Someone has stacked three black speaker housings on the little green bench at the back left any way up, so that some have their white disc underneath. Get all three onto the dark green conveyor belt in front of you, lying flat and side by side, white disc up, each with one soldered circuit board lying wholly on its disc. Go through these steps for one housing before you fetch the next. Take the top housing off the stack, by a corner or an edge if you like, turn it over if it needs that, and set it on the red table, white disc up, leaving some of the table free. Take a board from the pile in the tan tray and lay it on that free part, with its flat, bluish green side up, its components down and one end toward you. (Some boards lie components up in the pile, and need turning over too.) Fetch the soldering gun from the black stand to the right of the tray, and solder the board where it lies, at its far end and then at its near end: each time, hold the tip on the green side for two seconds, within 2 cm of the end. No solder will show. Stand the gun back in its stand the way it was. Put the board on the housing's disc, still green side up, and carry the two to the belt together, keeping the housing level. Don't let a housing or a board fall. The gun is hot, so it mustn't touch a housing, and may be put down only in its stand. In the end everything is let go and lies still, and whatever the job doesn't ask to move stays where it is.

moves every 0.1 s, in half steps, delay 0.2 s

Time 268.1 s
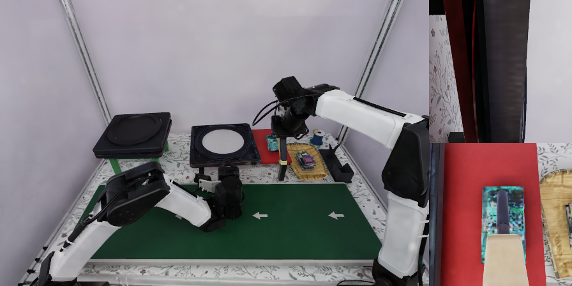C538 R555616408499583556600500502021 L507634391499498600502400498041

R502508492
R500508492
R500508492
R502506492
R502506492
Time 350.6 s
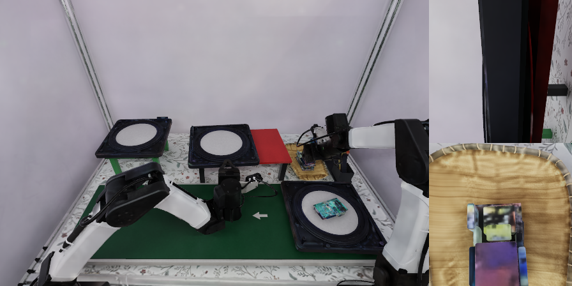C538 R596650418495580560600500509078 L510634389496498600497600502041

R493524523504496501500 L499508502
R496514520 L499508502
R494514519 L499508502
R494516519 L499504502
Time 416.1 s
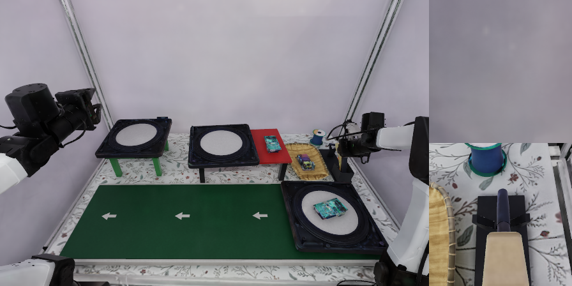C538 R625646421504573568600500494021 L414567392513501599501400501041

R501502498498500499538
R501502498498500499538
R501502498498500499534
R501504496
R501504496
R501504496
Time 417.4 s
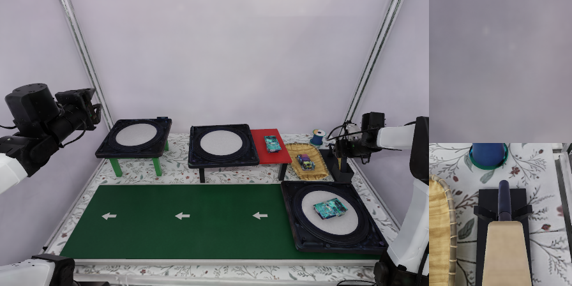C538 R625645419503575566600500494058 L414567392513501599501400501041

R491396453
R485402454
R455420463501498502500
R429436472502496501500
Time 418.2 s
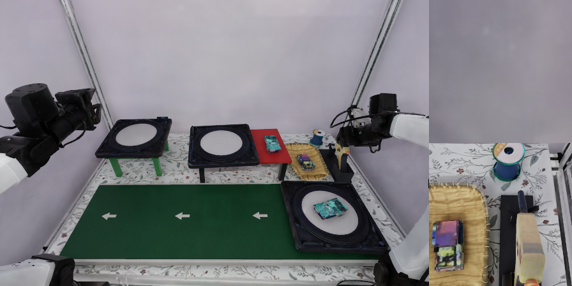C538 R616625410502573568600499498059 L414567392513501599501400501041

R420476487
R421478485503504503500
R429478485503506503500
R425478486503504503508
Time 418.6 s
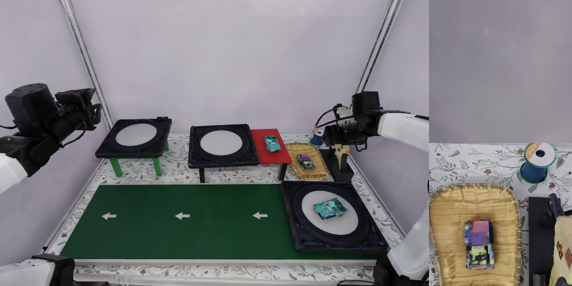C538 R603623411500573568600499502066 L414567392513501599501400501041

R425480486503506503508
R433480486501506502505
R427478486503506503500
R426476490503508503500
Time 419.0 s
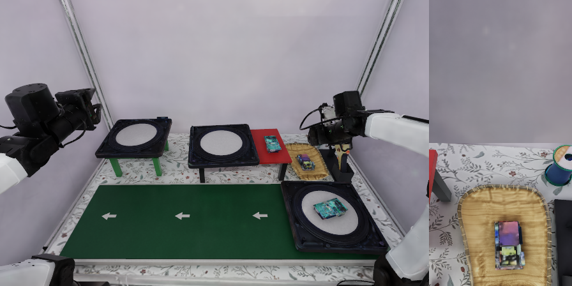C538 R590622410498573569600498504073 L414567392513501599501400501041

R437474496505508504500
R429476500505508504506
R429486502503508503506
R448492501501508502500
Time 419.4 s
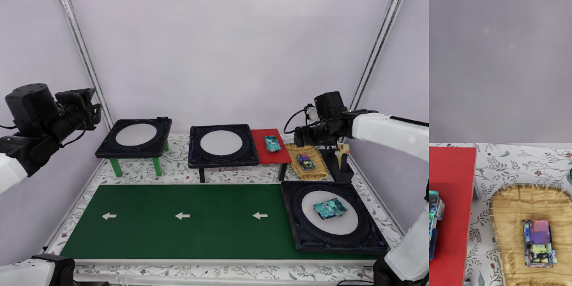C538 R578621408497572569600498506074 L414567392513501599501400501041

R446502500501508502500
R454502501501510502500
R463498504501510502500
R457498504503508503500
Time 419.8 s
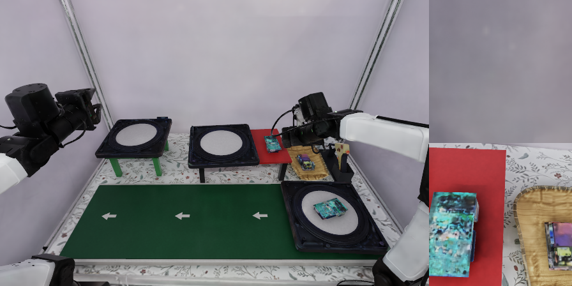C538 R568622408496572569600498507079 L414567392513501599501400501041

R467496507503508503500
R469494505503510503500
R472492508505508504500
R477490506505508504500
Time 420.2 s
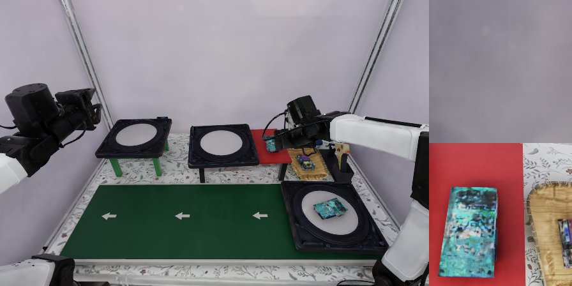C538 R562624408497573568600498507079 L414567392513501599501400501041

R481490507505508504500
R481490509505508504500
R479490508505508504500
R477490508505506504500
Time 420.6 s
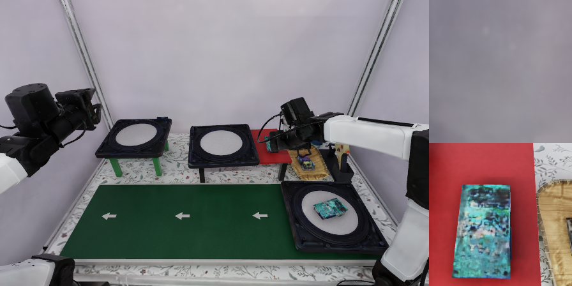C538 R558626408497573568600498506079 L414567392513501599501400501041

R481486509507506504500
R487484509507506504500
R491482510507506504500
R493480510507506504500
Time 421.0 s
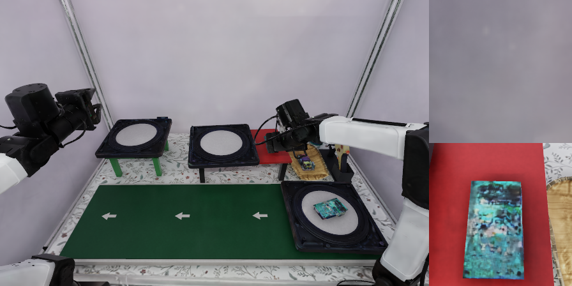C538 R556627408497574567600498506079 L414567392513501599501400501041

R493480510507506504500
R493480510507506504500
R493482508507506504500
R496488505505504504500
R499496502
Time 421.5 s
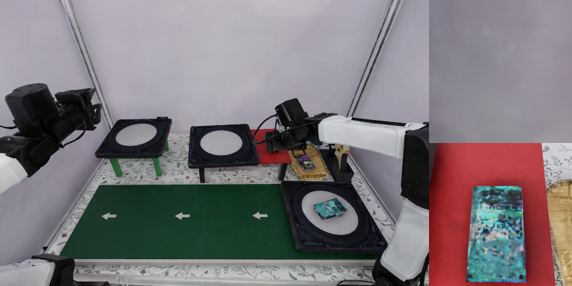C538 R555626409498573569600499505079 L414567392513501599501400501041

hold
hold
hold
hold
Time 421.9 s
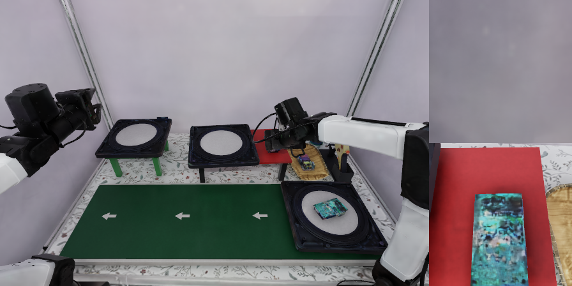C538 R555625409498571570600500503079 L414567392513501599501400501041

R499508510
R496516522
R495524532
R495528536
R500528535
R498522533
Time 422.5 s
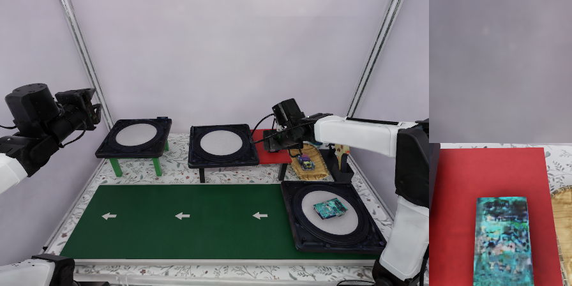C538 R554627412498572570600500503079 L414567392513501599501400501041

R501512525
R503510524
R504510520
R504512520
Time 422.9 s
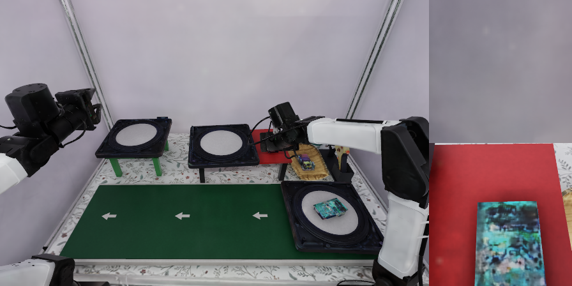C538 R553632415499572570600499503079 L414567392513501599501400501041

R504512516
R504512514
R504512514
R504514516
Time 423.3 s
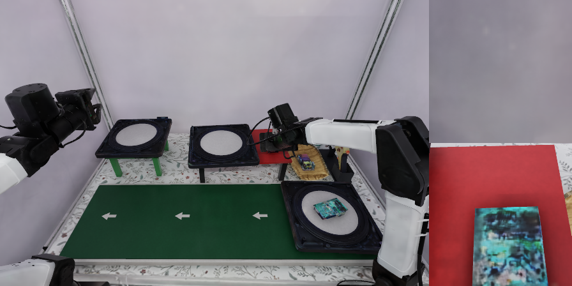C538 R553633417499571570600500502079 L414567392513501599501400501041

R504516516
R503514511498494499500
R503506509498494499500
R502502507498494499494
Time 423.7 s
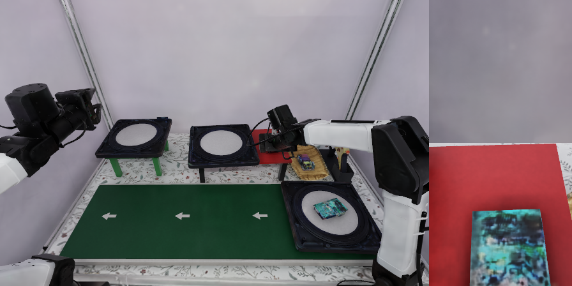C538 R553635418499571570600500501079 L414567392513501599501400501041

R502500507498494499494
R503502505498494499488
R503504505498494499488
R503506503498496499488
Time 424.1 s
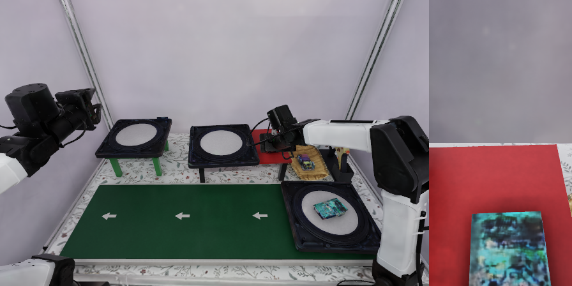C538 R553635419499571571600500502072 L414567392513501599501400501041

R501504502498496499488
R498502501500498500488
R498500499500498500488
R498498499500500500488
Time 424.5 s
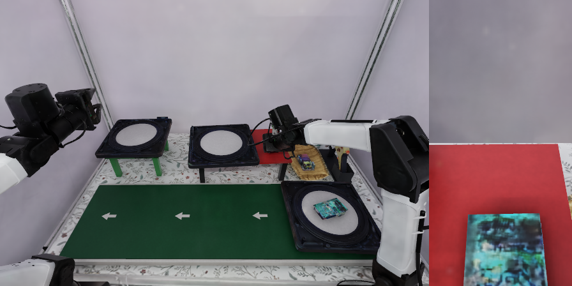C538 R553636419498572570600500504054 L414567392513501599501400501041

R500498500500500500488
R500498500500500500494
R500498500500500500494
R500498500500500500494
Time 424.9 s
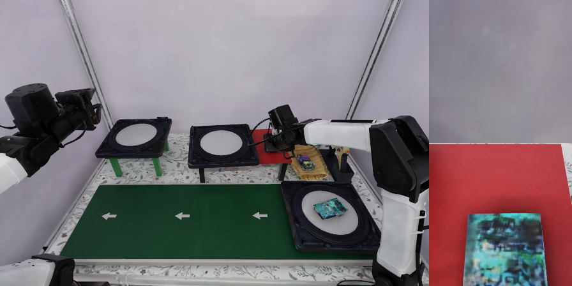C538 R553636419497572570600500504049 L414567392513501599501400501041

R500498500500500500504
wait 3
R501478498
R501458498
R501432498
R504418495
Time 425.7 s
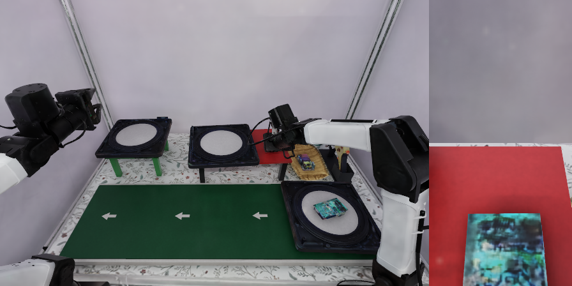C538 R553634420497571570600500504049 L414567392513501599501400501041

R505412489
R505412483
R485428479495496496500
R464446475495490496500
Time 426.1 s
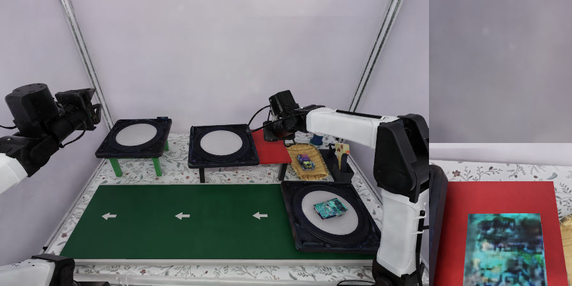C538 R552622422496570571600501504049 L414567392513501599501400501041

R439478473493484496500
R418506473491480495500
R405526476491478495500
R404534480489478495500
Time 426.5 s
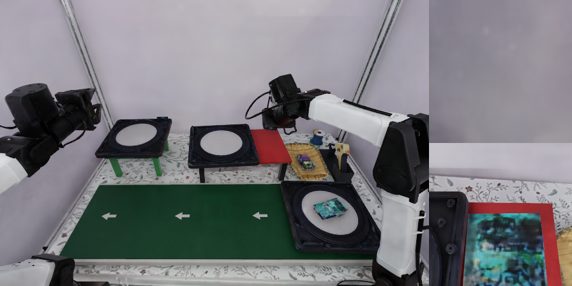C538 R547611422493568573600501508049 L414567392513501599501400501041

R410528481493478496500
R411516484495478496500
R409512483497478497500
R407512485497478497500
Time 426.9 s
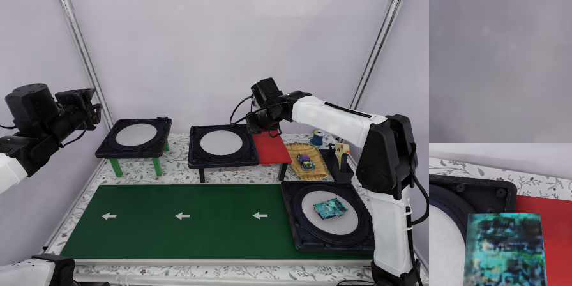C538 R533614420487570570598500518049 L414567392513501599501400501041

R405516482497478497500
R408520481495478496500
R412524480495478496500
R420524482495480496500
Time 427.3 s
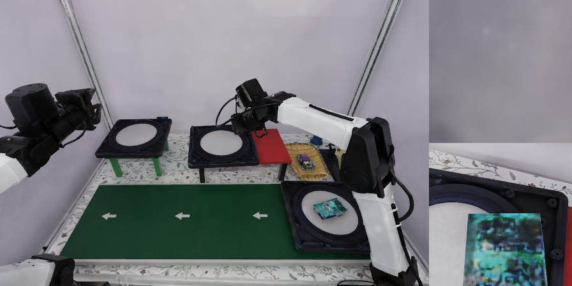C538 R519614420479570569596500529049 L414567392513501599501400501041

R445524481495484496500
R463534483495488494500
R477540485495492494500
R483536487497494497500
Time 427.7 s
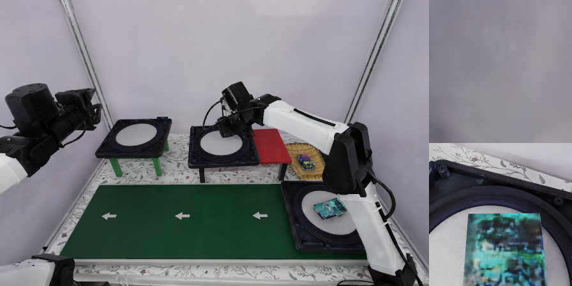C538 R507617419473570566593501537049 L414567392513501599501400501041

R483544489497496497500
R485550487497496497500
R486546490
R486538490
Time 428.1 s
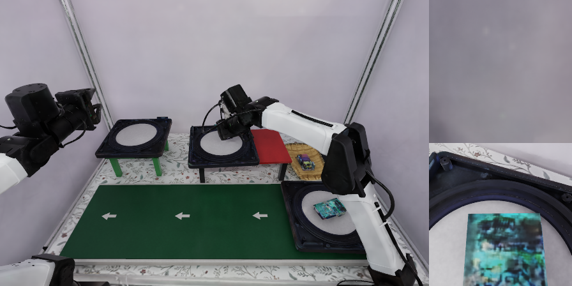C538 R507619418473571565592500538049 L414567392513501599501400501041

R486528490
R486526492
R488532490
R489534488
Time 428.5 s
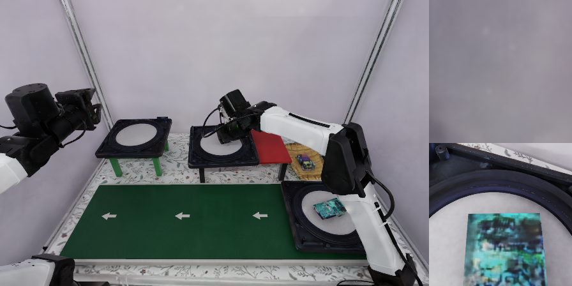C538 R506623418473571565592499538049 L414567392513501599501400501041

R489528488
R489518488
R488508490
R489508488
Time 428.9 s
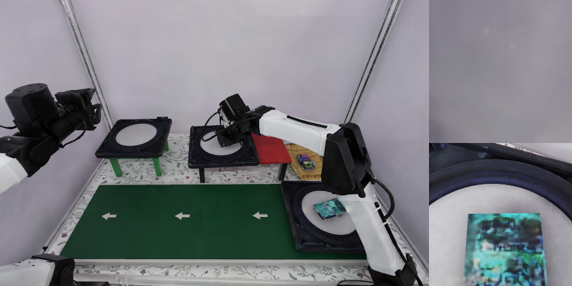C538 R506627418474572565592499538049 L414567392513501599501400501041

R489510486
R491508487
R494502492
R500500494
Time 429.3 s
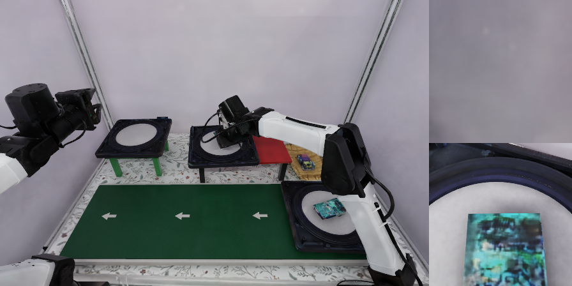C538 R505628418473571565592499539049 L414567392513501599501400501041

R502500492
R502500492
R502500492
R502500492
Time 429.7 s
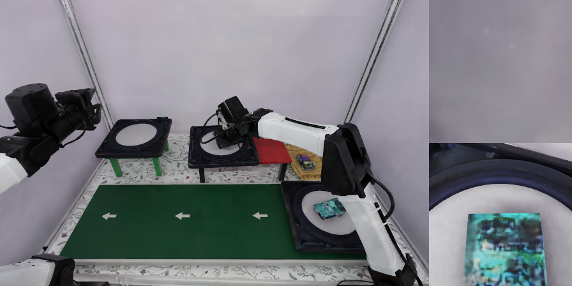C538 R505628418473571565592499539049 L414567392513501599501400501041

R504502493
R504500493
R504500495
R503500497
hold
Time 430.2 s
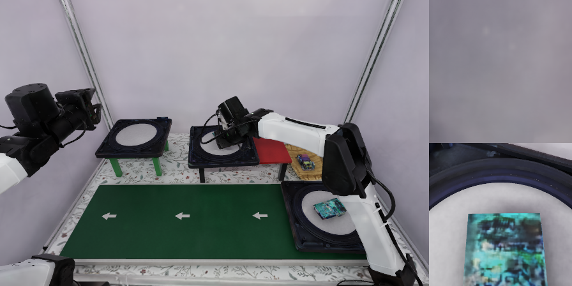C538 R505628417472571565592499540049 L414567392513501599501400501041

hold
hold
hold
hold
hold
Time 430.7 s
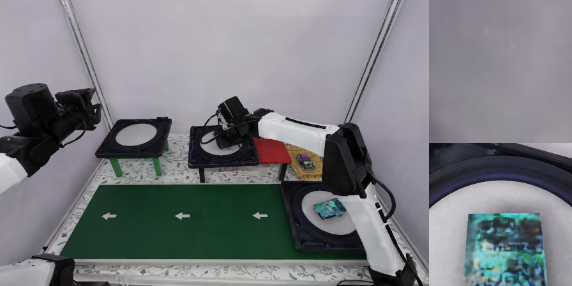C538 R505628417473571565592499540049 L414567392513501599501400501041

hold
R501500502500500500530
R502500501500500500530
R499496504501500502522
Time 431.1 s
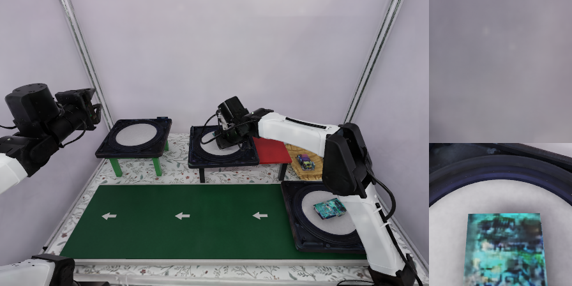C538 R505628417473572564592499540053 L414567392513501599501400501041

R495490511505500506500
R493488510505500506500
R495488511505500506500
R499468504507502504500
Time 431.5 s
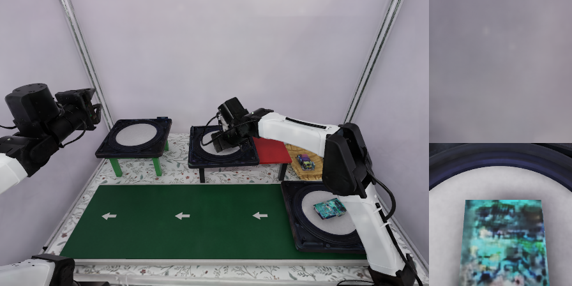C538 R506629415474574562592499540078 L414567392513501599501400501041

R501448496505502504500
R506424485505502504500
R512402474505502504500
R515398457513498498500
R515404442519494491500
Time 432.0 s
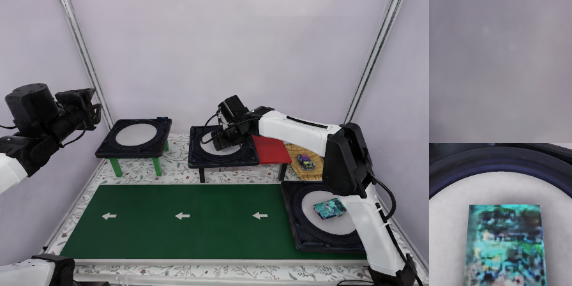C538 R506626415473573563591499540078 L414567392513501599501400501041

R513438437530490482500
R508478440536488471500
R504508453542488465495
R500514466547490462495
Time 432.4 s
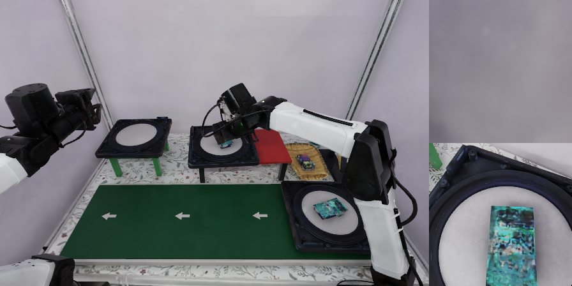C538 R507613406471568567589494545078 L414567392513501599501400501041

R500508473549492460495
R502494473553494462500
R504480474555496464500
R506478473555498464500
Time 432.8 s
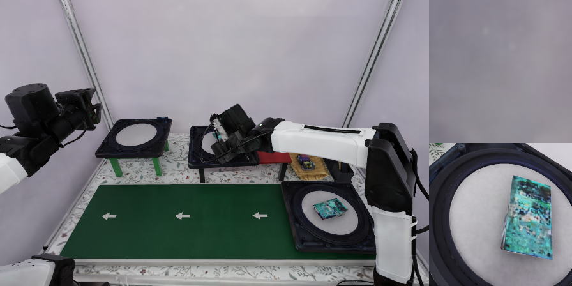C538 R506619396476562575581470551073 L414567392513501599501400501041

R506478473551502461500
R509482471550504459500
R509486469549506456494
R514492467545508455494
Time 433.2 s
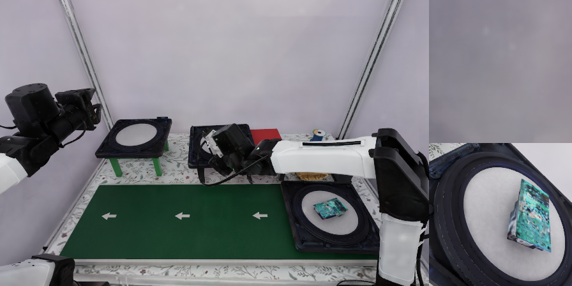C538 R504621389481549585569445547072 L414567392513501599501400501041

R514490467543510454495
R514488467543512454500
R515496469542514452500
R517508472538516451500
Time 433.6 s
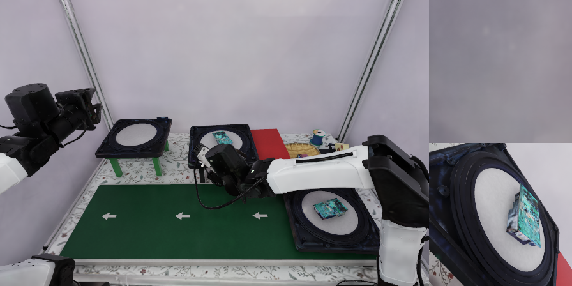C538 R503622383488535593554424536066 L414567392513501599501400501041

R518522480534518450500
R518540489530518448500
R518554497526518449500
R518558501523518451500
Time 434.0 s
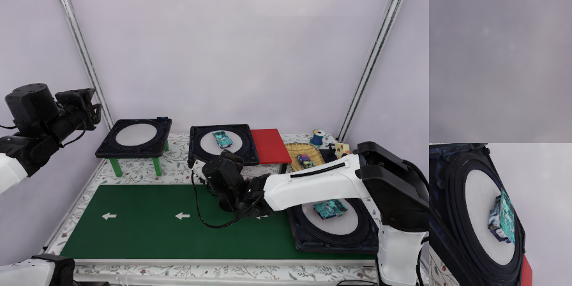C538 R503620378495520598538410520066 L414567392513501599501400501041

R517554507521518458500
R517548507517516463500
R515542506515514471500
R516534503511512478500
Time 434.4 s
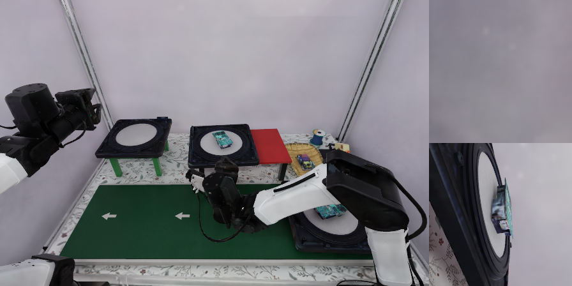C538 R504627379502509600518402509066 L414567392513501599501400501041

R516532503508510481500
R518536503506510481500
R516540503504510480500
R517548505504510478500
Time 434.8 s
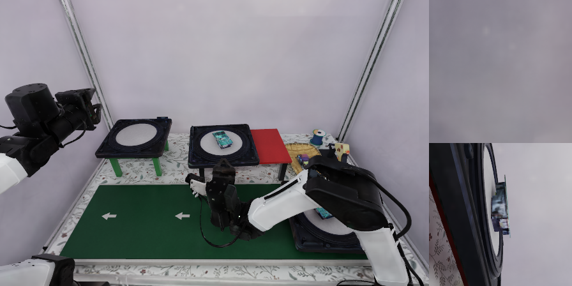C538 R504629380506502600509400502066 L414567392513501599501400501041

R517550505504510478500
R515542505503510484500
R516534503500508487500
R514526502498506491500
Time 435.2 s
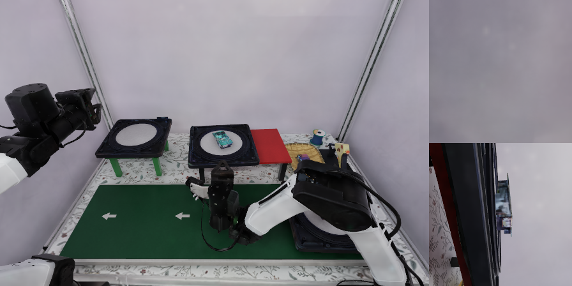C538 R504632380507499600502400499066 L414567392513501599501400501041

R514522502499506496500
R514524502499506496500
R514524502497506495500
R510526501498504493500
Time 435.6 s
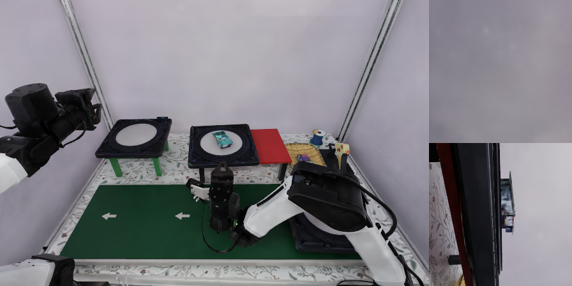C538 R505632380508498600500400498066 L414567392513501599501400501041

R508526500498502493500
R504520499497502495500
R502512499
R500500500
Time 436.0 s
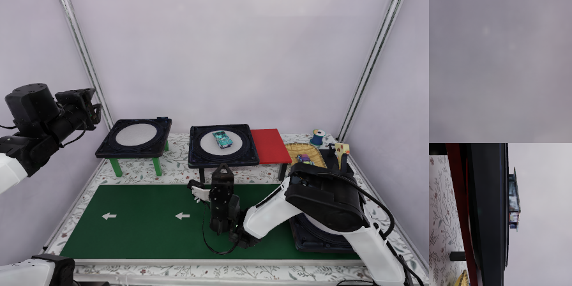C538 R506635380510498599499400498066 L414567392513501599501400501041

hold
hold
hold
hold
R498496501
